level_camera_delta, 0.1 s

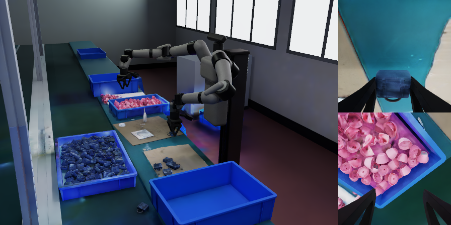R -312 599 2179, 0 100 0, -36 1 -93, 60. L 27 759 1738, -5 100 -1, 32 1 -95, 40. Camera 817, 0 34 94, 100 0 0

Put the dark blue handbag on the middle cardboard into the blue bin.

R500500500500500500501 L442482470495499511482
